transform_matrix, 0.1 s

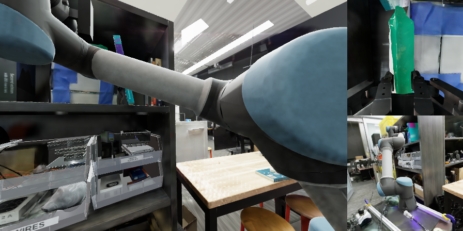R 439 580 702, 99 -10 -3, -3 0 -100, 23. Camera -71 473 459, 89 -45 2, -45 -89 -1
matrix: -0.103 -0.030 0.994 0.439 -0.995 0.003 -0.103 0.580 0.000 -1.000 -0.030 0.702; gripper: 0.023

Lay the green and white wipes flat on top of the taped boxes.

matrix: -0.106 -0.031 0.994 0.440 -0.994 0.001 -0.106 0.579 0.003 -1.000 -0.031 0.697; gripper: 0.000
